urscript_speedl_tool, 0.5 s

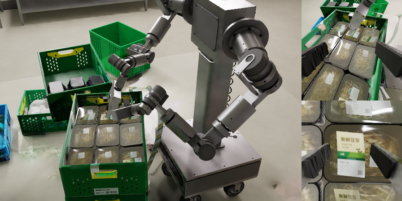R -245 1140 1550, -40 92 -3, -6 0 100, 64. L -130 959 1307, -36 58 73, 90 0 43, 76. Camera 1905, 0 56 83, 100 0 0

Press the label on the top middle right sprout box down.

speedl(in_tool([-0.008, 0.000, 0.014, 0.00, 0.00, 0.00]), a=5) # right
rq_move(143) # right
speedl(in_tool([0.000, 0.000, 0.000, 0.00, 0.00, 0.00]), a=5) # left
rq_move(54) # left
